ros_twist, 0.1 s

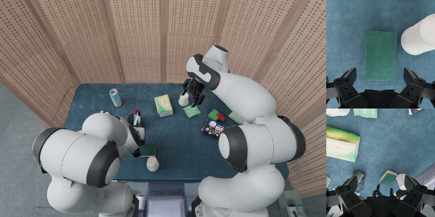R 508 -105 275, -22 36 -91, -85 -53 0, 85. L 308 154 65, 1 -26 -97, -100 -6 0, 85. Camera -98 -4 1145, 53 3 -85, 4 -100 -1

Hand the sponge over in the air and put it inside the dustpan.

right_twist: {linear: {x: 0.000, y: 0.000, z: 0.000}, angular: {x: 0.00, y: 0.00, z: 0.00}}
right_gripper: {position: 0.085}
left_twist: {linear: {x: -0.004, y: -0.001, z: 0.000}, angular: {x: 0.00, y: 0.00, z: 0.00}}
left_gripper: {position: 0.085}
